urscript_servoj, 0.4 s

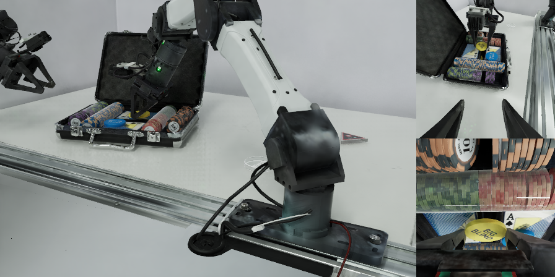R joints 53 146 130 -54 -23 -48, 292 92 54, -12 49 -87, -97 -26 -1, 50. L joints 8 51 23 -37 52 60, 187 293 113, 34 -75 -57, -91 -42 0, 61. Camera -497 -514 318, 84 44 -32, 47 -88 1
servoj([0.9221, 2.5550, 2.2664, -0.9369, -0.3981, -0.8423]) # right
rq_move(122) # right
servoj([0.1310, 0.8917, 0.3954, -0.6450, 0.9070, 1.0418]) # left
rq_move(90) # left

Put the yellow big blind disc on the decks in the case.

servoj([0.9187, 2.5429, 2.2591, -0.9383, -0.4147, -0.8505]) # right
rq_move(136) # right
rq_move(89) # left
